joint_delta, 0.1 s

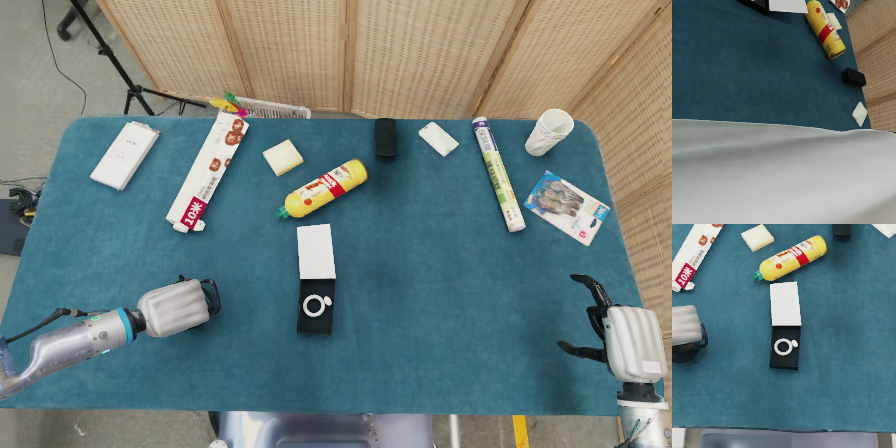R joints 6 -70 3 -83 -83 88 13, 351 -411 205, 44 62 -65, 85 -4 53, 104, tips -30 70 130, -37 163 128, -35 80 77, -48 80 63, -63 76 56. L joints -52 -65 17 -81 111 55 15, 347 268 99, 0 19 -98, 27 -94 -19, 11, tips 10 102 99, 32 116 128, 34 76 83, 44 79 65, 61 78 58. Camera 230 -26 861, 37 2 -93, 4 -100 0

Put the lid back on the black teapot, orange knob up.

L496498510535516512475489t500500500m500500500
